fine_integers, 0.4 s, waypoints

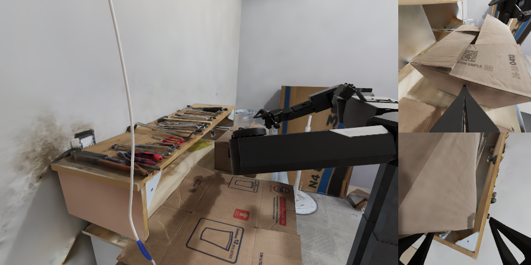R 412 -430 196, 77 57 -28, 12 31 94, 99. L 450 -105 142, 25 -89 -39, -97 -26 -3, 0. Camera 288 771 529, 37 -87 -32, -92 -39 0
41243,-43040,19605,7733,19598,13308,9906,45026,-10494,14223,17186,-13498,11662,0

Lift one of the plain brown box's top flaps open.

38986,-41984,19924,7367,19825,13818,9906,39948,-11428,15030,17194,-13156,11583,0
